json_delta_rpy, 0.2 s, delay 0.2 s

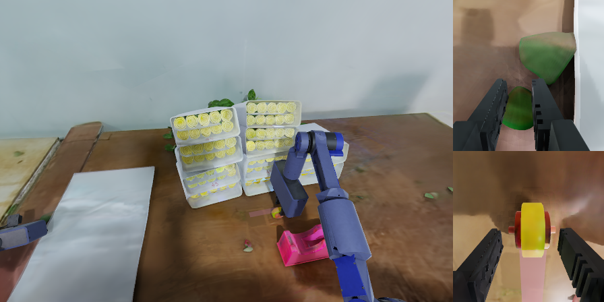R 728 -186 56, 1 0 -100, -98 -20 -1, 36. L 668 615 23, 66 22 -72, 31 -95 -1, 15. Base. Camera 325 -1 674, 74 -1 -67, 0 -100 1

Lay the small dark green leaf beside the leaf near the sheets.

{"right": {"grip": 0.45}, "left": {"position": {"x": 1.0, "y": -0.6, "z": -4.0}, "rotation": {"roll": -0.2, "pitch": 0.0, "yaw": -0.1}, "grip": 0.40}}
